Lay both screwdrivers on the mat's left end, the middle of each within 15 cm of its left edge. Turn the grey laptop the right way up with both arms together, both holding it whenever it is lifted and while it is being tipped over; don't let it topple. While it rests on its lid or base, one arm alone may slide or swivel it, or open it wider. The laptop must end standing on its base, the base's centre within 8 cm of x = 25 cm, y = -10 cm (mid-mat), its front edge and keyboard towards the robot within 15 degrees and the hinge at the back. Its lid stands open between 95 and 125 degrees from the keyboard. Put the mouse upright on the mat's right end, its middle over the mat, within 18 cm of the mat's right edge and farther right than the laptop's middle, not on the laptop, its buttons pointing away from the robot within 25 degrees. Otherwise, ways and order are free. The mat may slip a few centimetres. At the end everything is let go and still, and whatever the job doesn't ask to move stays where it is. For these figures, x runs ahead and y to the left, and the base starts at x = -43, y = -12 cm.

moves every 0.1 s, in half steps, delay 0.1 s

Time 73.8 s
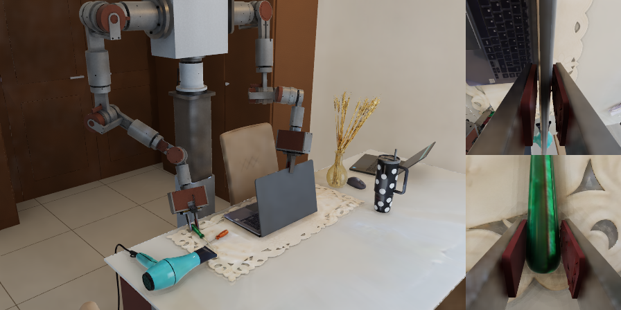C520 R462717627520591463411501454022e377607665 L559664648486594470565486425009e550605750 E500558

L500500500500500500495
L500500500500500500495
L500500500500500500495
L507500490504500504504
L514498483509500508500
L515496481509500508500
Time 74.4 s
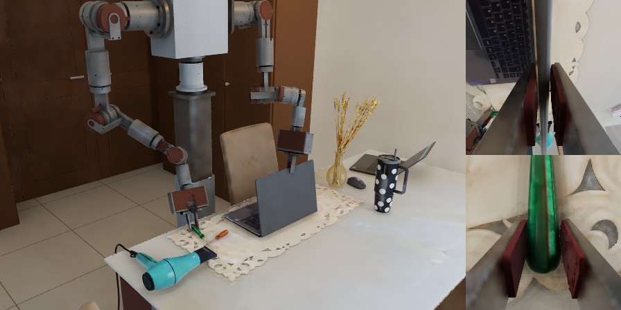C520 R462717627520591463411500454022e377607665 L560663647484595472565488425008e552603747 E500558

L518498479510500507500
L518498479510500507500e545468457
L515498479507500507500e545470466
L518500479503500503529
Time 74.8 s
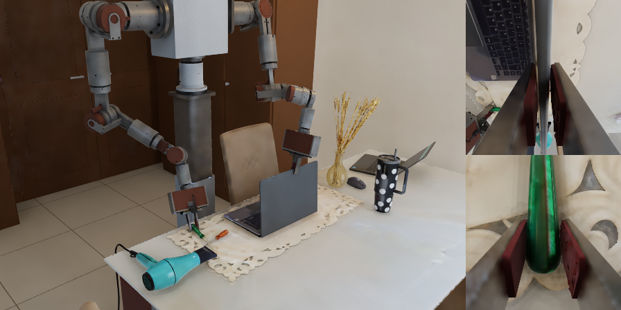C520 R462717627520591463411500454022e377607664 L563663643478595479565498424008e558598738 E500558

L520502477499500499529
L520502477497500497513
L518502479
L518502479e527482487
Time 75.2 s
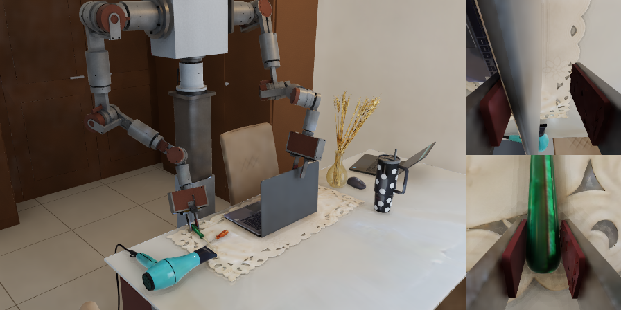C520 R462717627520591463411500454022e377607664 L566665640478596480566499425036e562595734 E500558

L520502477497502497500e528482488
L521504479
L513502487
L510504487497500497500
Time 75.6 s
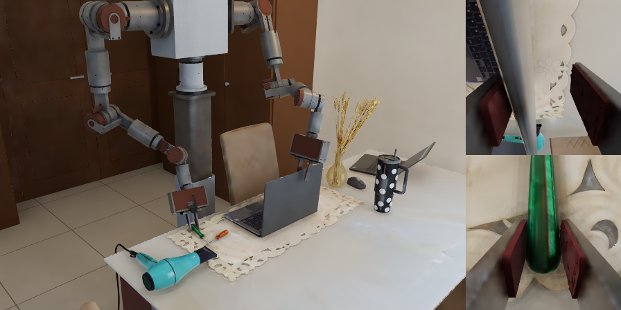C520 R462717627520591463411500454022e377607664 L570665635479595479566498425036e566591731 E500558

L515508481493500496500
L518510479493502496500e516492498
L518510479494502494500e518490496
L520508480494500494500
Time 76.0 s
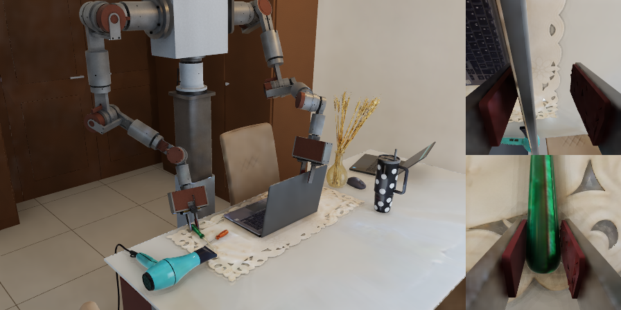C520 R462717627520591463411500454022e377607664 L573667631481595475565493425036e567590730 E500558

L510492490496500496510
L500476500499500499510
L497474503
L499474504
